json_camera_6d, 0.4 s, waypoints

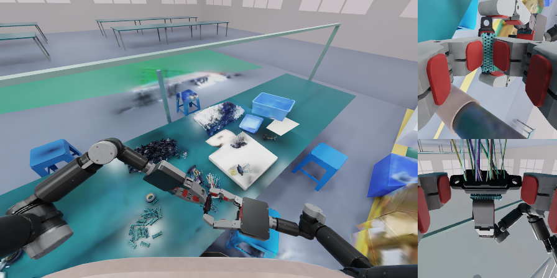R -6 294 637, -97 -21 13, -24 65 -72, 86. L -26 270 632, 71 59 38, 67 -40 -63, 14. Base. Camera 953, 2 -71 -70
{"right": {"position": [-0.006, 0.294, 0.637], "rotation": [-0.068, 0.729, 0.682, -0.241, 0.651, -0.720], "gripper": 0.086}, "left": {"position": [-0.026, 0.270, 0.632], "rotation": [0.221, -0.702, 0.677, 0.666, -0.398, -0.630], "gripper": 0.014}, "base": [0.000, 0.000, 0.000]}

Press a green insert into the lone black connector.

{"right": {"position": [-0.006, 0.293, 0.636], "rotation": [-0.068, 0.727, 0.683, -0.240, 0.652, -0.719], "gripper": 0.081}, "left": {"position": [-0.025, 0.271, 0.632], "rotation": [0.223, -0.701, 0.677, 0.666, -0.398, -0.631], "gripper": 0.014}, "base": [0.000, 0.000, 0.000]}
